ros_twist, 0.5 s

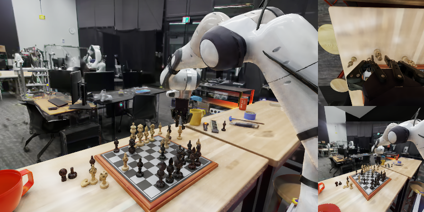R 615 -231 74, -1 0 -100, -100 0 1, 41. Camera 28 472 418, 72 -65 -25, -66 -75 5

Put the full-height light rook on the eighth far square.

twist: {linear: {x: 0.000, y: 0.001, z: 0.000}, angular: {x: 0.00, y: 0.00, z: 0.00}}
gripper: {position: 0.000}
